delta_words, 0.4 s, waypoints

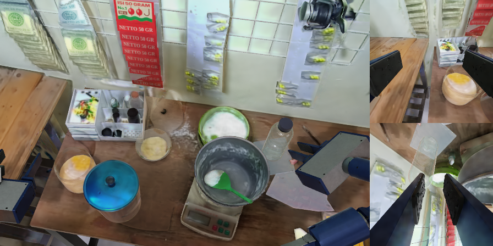R 294 819 405, -33 75 57, -77 14 -62, 24. L -410 792 370, 9 38 92, 99 2 -10, 86. Camera 1013, 0 86 51, 100 0 0

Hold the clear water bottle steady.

R right 23 down 15 away 3 tipaway 1 cw 13 tipleft 10 close 1 L tipaway 0
